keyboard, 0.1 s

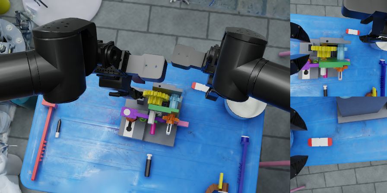R 184 1036 250, 1 100 -1, 28 1 96, 48. L -19 923 218, 34 94 -6, -20 1 -98, 24. Camera 1089, 0 98 21, 100 0 0

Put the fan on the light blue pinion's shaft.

R> f8 s1 x1
